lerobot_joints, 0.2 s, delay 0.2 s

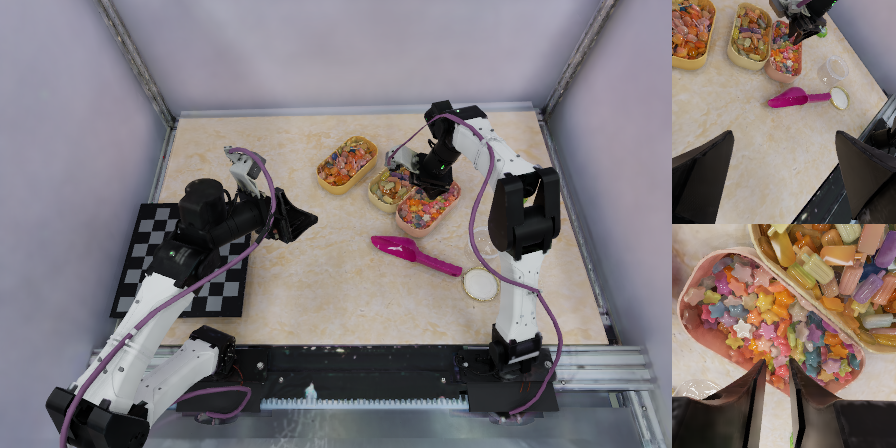R joints 14 122 107 -70 -16 -71, 407 -182 85, -1 30 -95, 100 -6 -3, 19. L joints -21 48 47 -18 27 -20, 240 125 274, 63 -72 -29, -57 -68 47, 86. Camera -171 20 953, 49 3 -87, 1 -100 -4
{"right_j1.pos": 14.2, "right_j2.pos": 122.2, "right_j3.pos": 106.5, "right_j4.pos": -69.6, "right_j5.pos": -16.3, "right_j6.pos": -70.9, "right_grip.pos": 22, "left_j1.pos": -20.7, "left_j2.pos": 48.1, "left_j3.pos": 47.3, "left_j4.pos": -17.9, "left_j5.pos": 26.9, "left_j6.pos": -20.1, "left_grip.pos": 100}

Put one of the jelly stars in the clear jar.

{"right_j1.pos": 13.8, "right_j2.pos": 124.4, "right_j3.pos": 108.6, "right_j4.pos": -69.3, "right_j5.pos": -16.2, "right_j6.pos": -72.9, "right_grip.pos": 21, "left_j1.pos": -20.7, "left_j2.pos": 48.1, "left_j3.pos": 47.3, "left_j4.pos": -17.9, "left_j5.pos": 26.9, "left_j6.pos": -20.1, "left_grip.pos": 100}
